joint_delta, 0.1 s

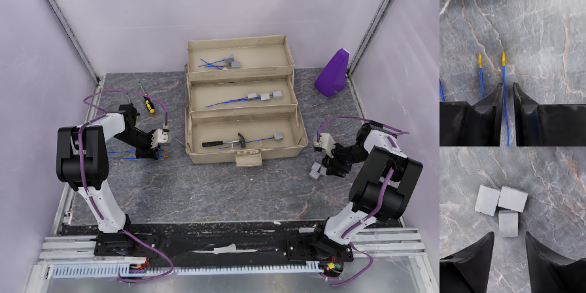R joints -26 95 57 -53 -31 -98, 272 -371 48, 21 48 -85, 94 -33 5, 39. L joints 3 108 66 -48 35 90, 325 252 23, 2 -58 -81, -100 -5 1, 10. Camera -166 -18 943, 50 3 -86, 2 -100 -2

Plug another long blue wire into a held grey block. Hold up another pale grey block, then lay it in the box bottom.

R497516500506489491499 L500501504508500499499
